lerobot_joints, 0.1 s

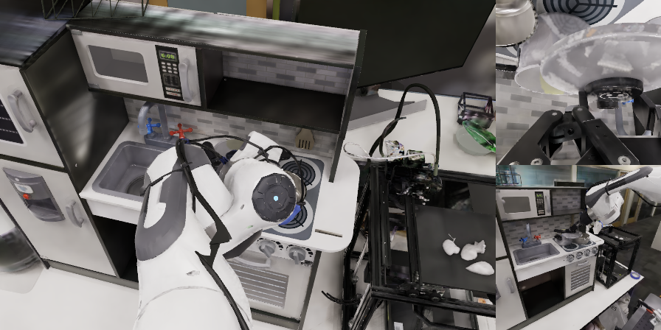R joints 3 -5 7 -127 60 162 -71, 655 116 657, 66 38 -64, -50 87 1, 50. Camera 65 -31 1333, 67 10 -74, 15 -99 0
{"j1.pos": 3.0, "j2.pos": -4.9, "j3.pos": 6.9, "j4.pos": -126.6, "j5.pos": 59.5, "j6.pos": 161.6, "j7.pos": -71.0, "grip.pos": 57}

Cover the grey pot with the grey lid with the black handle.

{"j1.pos": 2.7, "j2.pos": -0.1, "j3.pos": 7.1, "j4.pos": -121.9, "j5.pos": 57.0, "j6.pos": 162.9, "j7.pos": -68.2, "grip.pos": 11}
